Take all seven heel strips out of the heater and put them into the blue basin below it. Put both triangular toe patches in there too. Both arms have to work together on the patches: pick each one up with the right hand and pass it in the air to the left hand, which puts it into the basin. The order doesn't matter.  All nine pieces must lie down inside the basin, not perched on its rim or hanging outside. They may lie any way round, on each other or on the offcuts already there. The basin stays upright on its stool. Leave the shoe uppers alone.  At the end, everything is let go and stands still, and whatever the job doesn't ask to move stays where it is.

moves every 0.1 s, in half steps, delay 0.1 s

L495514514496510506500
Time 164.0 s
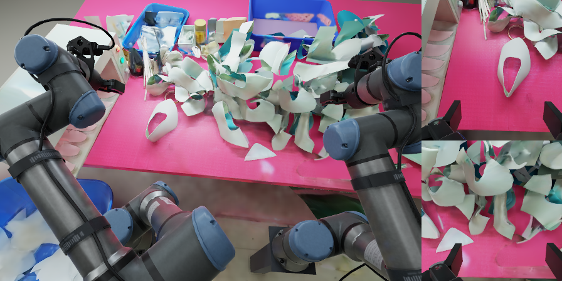C559 R601653378503588547600500493088 L419651387504587549600500493088

L492528526491520513500
L483554551484538527490
L478570567480548535490
L473586583475558541483
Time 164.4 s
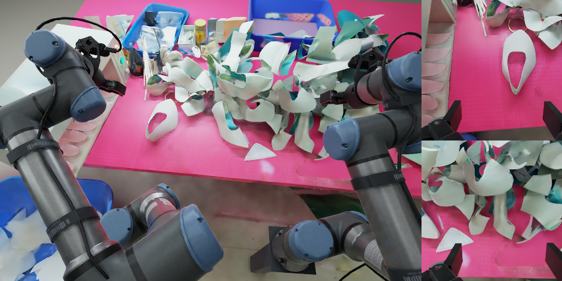C559 R601653378503588547600500493088 L417658393501590543597509477082

L473588585473562542493
L473588586473564544486
L473588586473564544493
L473588586473562544485
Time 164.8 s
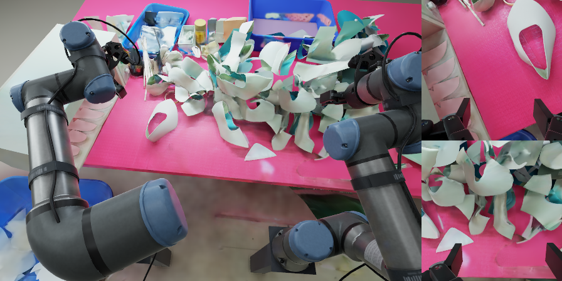C559 R601653378503588547600500493088 L411676410488595527571527436063

L471586586473562542492
L471588588473562542486
L471588588473562542493
L473588588473562544486
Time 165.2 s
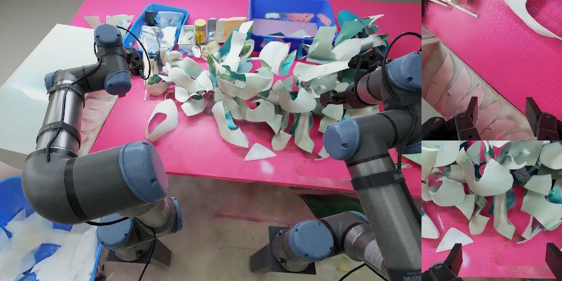C559 R601653378503588547600500493088 L407690424473594520538529412052

L473586586473564544492
L471586588475562545486
L469586588475560543493
L460586590477550541486
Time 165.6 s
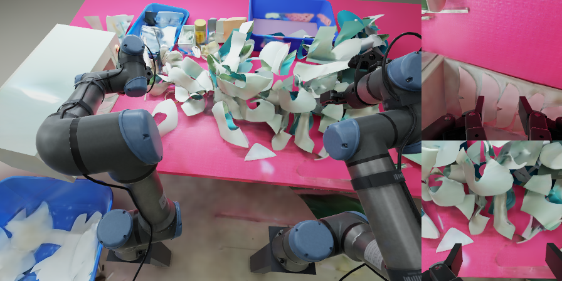C559 R601653378503588547600500493088 L401706439455587519493518402037

L452584589480544537492
L436580590488528531493
L426576592492520528500
L414570589501504524500
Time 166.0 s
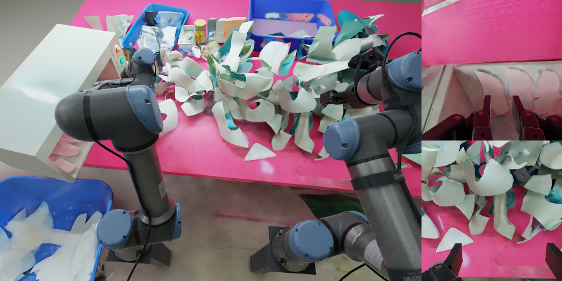C559 R601653378503588547600500493088 L392721456441578523467502406026

L411568585503498522500
L426552566505494514500
L445538549503496510500
L475516522
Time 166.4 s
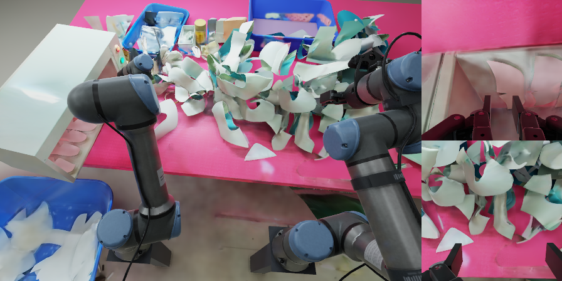C559 R601653378503588547600500493088 L377733470432569524467500406026

L487508509
hold
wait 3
L488518503
L476536507
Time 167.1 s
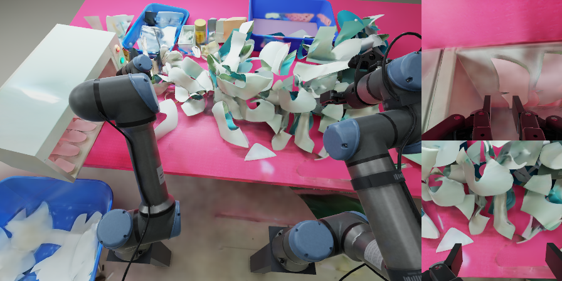C559 R601653378503588547600500493088 L375734472431568524467500405026

L463554512
L459556514
L463546514
L469536512
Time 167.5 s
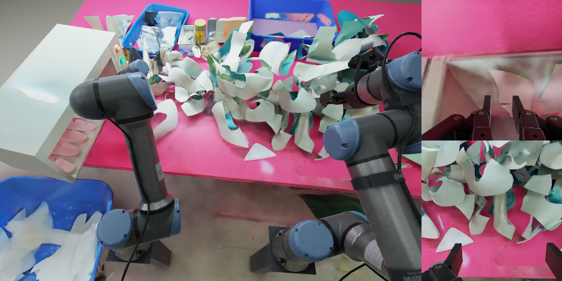C559 R601653378503588547600500493088 L369743473431568524468500405026

L479524509
L484522507
L492516504
L496514504
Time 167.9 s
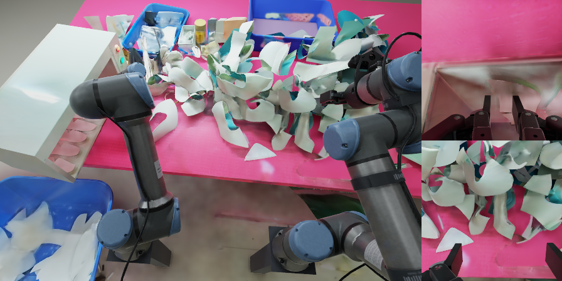C559 R601653378503588547600500493088 L365747475431568524468500405026

L500508502500500500474
L500506502500500500474
L500502502500500500476
L500502500500500500491
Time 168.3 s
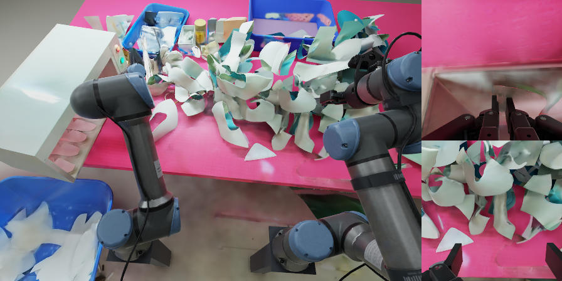C559 R601653378503588547600500493088 L364749475431568523468500405010

L500500500500500500491
L500500500500500500491
L514480499
L526462496
L551438491498498496491
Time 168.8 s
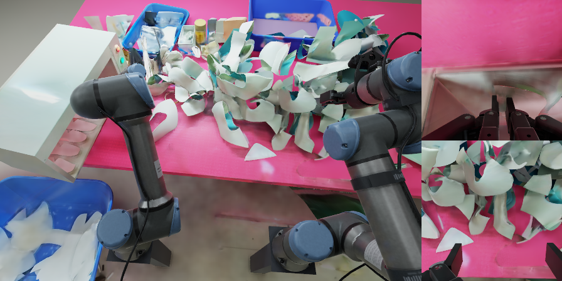C559 R601653378503588547600500493088 L366747475431568523468500405010

L565430488498496494491
L592412478497492486491
L606402470495490482491
L603388452493488476491
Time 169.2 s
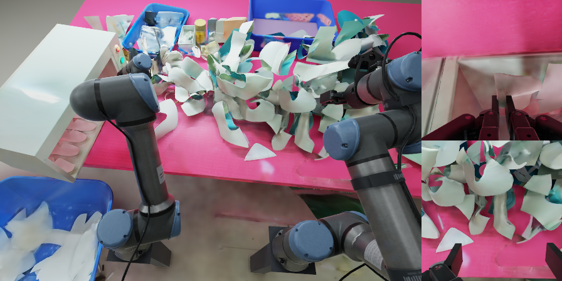C559 R601653378503588547600500493088 L378735472434573520471499404010

L588384439493490476491
L565378420496490474491
L556380407496492472491
L535396392496492474491
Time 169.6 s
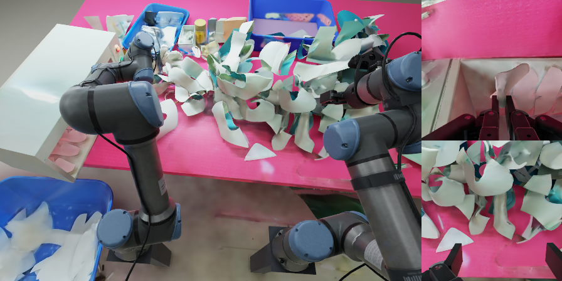C559 R601653378503588547600500493088 L394714460446583513477500403009

L523412383495494478491
L504442368497496484491
L495456359497496488491
L479480346498498492491
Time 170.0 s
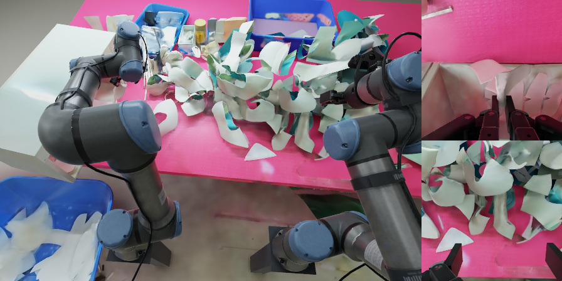C559 R601653378503588547600500493088 L397699438457590508480500402009

L474490342498500494491
L468500336500500494491
L470498338
L470498338500500496491
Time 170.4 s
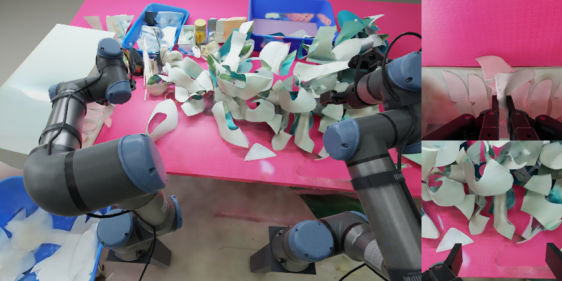C559 R601653378503588547600500493088 L391698405461592507481500402009

L470498340498500496491
L470498340498500494491
L470500338498500494491
L468506340500500494491
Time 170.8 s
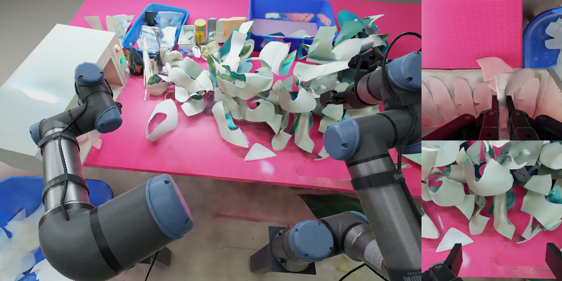C559 R601653378503588547600500493088 L387697380464593506481499402009

L463510343500500494491
L455524351498500492491
L451534355498500492491
L440552362499500490491
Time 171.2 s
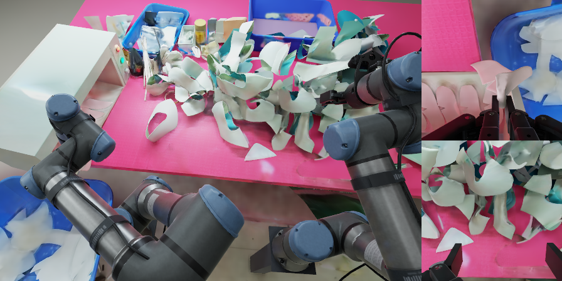C559 R601653378503588547600500493088 L378701348469595506481500402009

L434560368499500490491
L419572387499500490491
L412578400498500494491
L399586420
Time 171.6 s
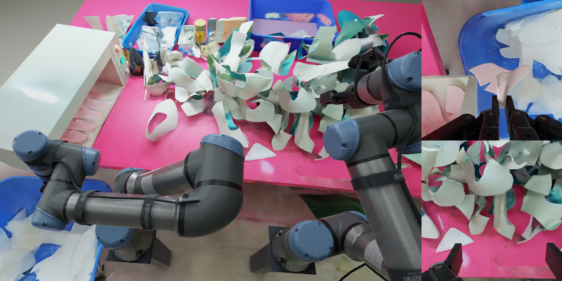C559 R601653378503588547600500493088 L366711328473596505481500402009

L394588431
L383594447
L378596457502500502492
L376600462502500504492
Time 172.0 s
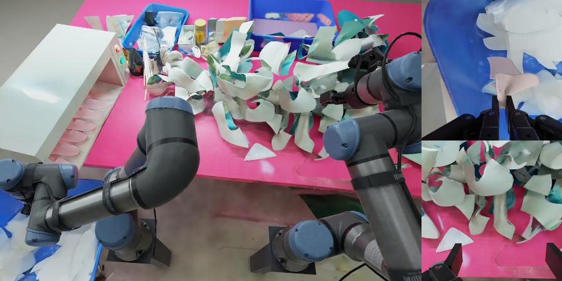C559 R601653378503588547600500493087 L346727316474596505481500402009

L376600462502500506492
L374600462502500506492
L372598462
L378598465502500506492
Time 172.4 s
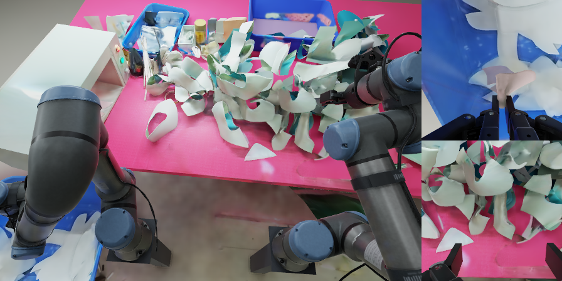C559 R601653378503588547600500493087 L323745309470595506481500402009

L384600465
L414604469500500504492
L440608470500500504492
L481612475
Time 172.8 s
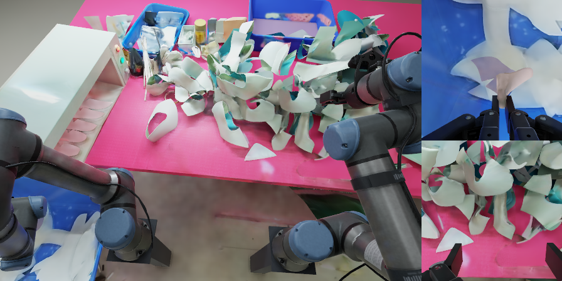C559 R601653378503588547600500493087 L304764303468594506481500402009

L501612478
L531616482
L545620483
L557624483
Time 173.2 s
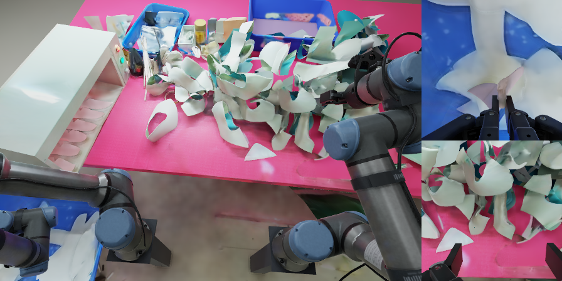C559 R601653378503588547600500493087 L305785299466594506481499402009

L557624485
L559624486
L559624486
L547600487
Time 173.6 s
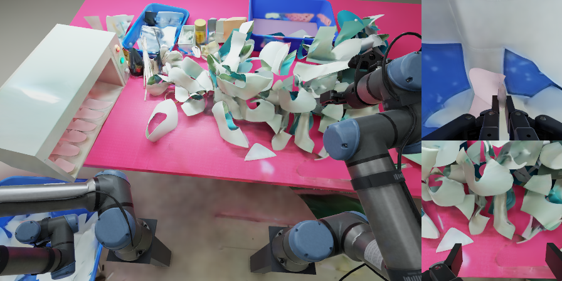C559 R601653378503588547600500493087 L315807296466594506481499402009

L535576490
L516536495
L508516498
hold
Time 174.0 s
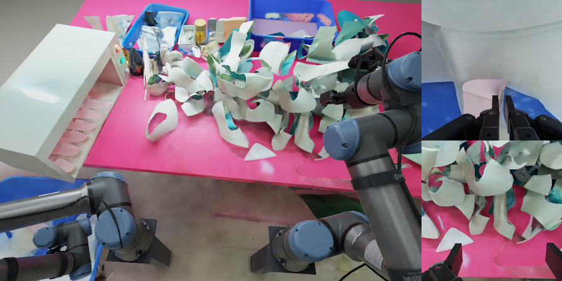C559 R601653378503588547600500493087 L321820294467594506481500402009

hold
L500498500500500500518
L500498500500500500518
L506474506500500498518
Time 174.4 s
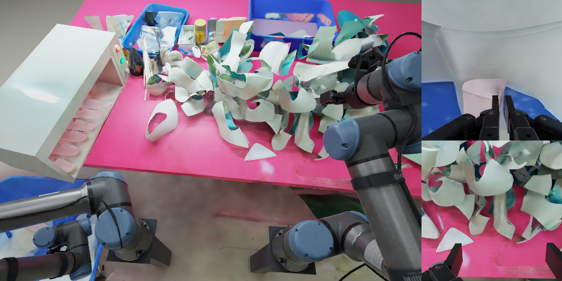C559 R601653378503588547600500493087 L321820294467594506481500402020

L509452513500500496506
L521406525498500492500
L526378532499500490500
L536354540497500490500
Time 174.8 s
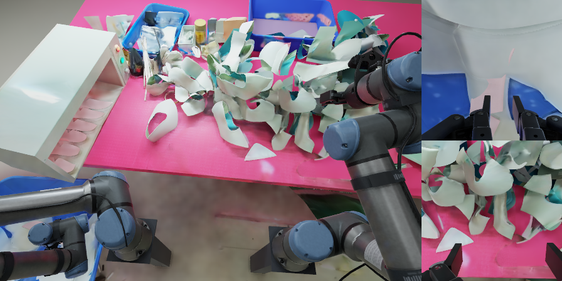C559 R601653378503588547600500493087 L324809297470595506481500402026

L540354540498500492500
L549358545498500494500
L553362545
L563366550
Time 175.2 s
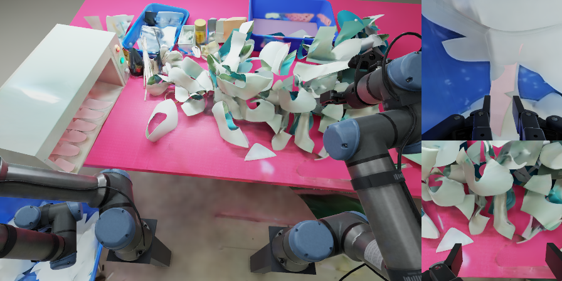C559 R601653378503588547600500493087 L331783305475597505481500402026

L569370550
L579376553500500504500
L585382555500500508500
L593386558501500510500
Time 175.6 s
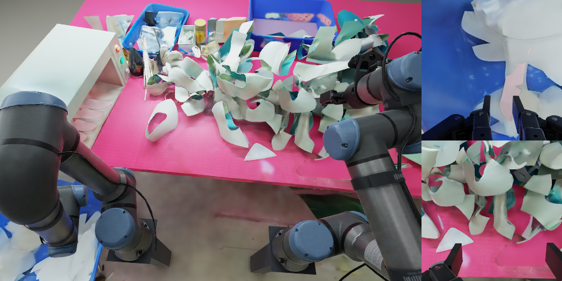C559 R601653378503588547600500493087 L347757316474596505481500402026

L595388560501500512500
L590398568503500512500
L583410577501500514500
L571428592503500512500
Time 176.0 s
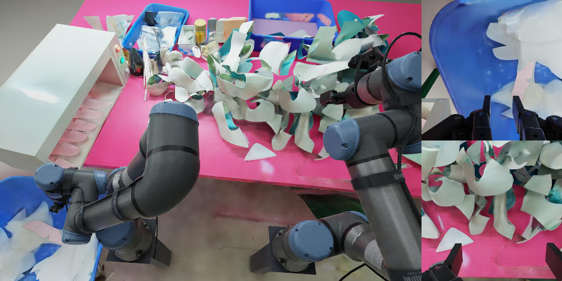C559 R601653378503588547600500493087 L363738328467594507481500402026

L564438604501500514500
L553460621503500512500
L544474633501500512500
L533492646503500512500
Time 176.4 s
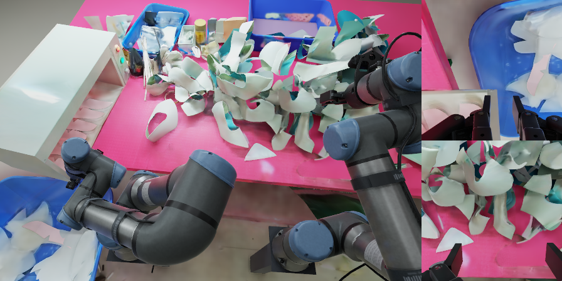C559 R601653378503588547600500493087 L372730346460591508481500402026

L529498654501500512500
L526502658503500512500
L526502658501500512500
L526502658503500514500
